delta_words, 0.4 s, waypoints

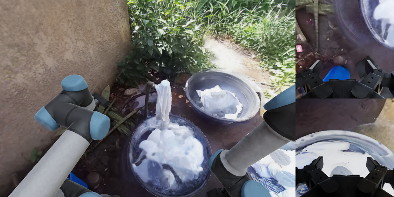R 788 804 425, -1 100 0, 100 1 8, 85. L -270 609 354, 0 100 -4, 79 -2 -61, 85. Camera 1026, -2 75 66, 100 3 0

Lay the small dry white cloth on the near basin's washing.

R left 19 down 39 near 133 cw 25 open 1
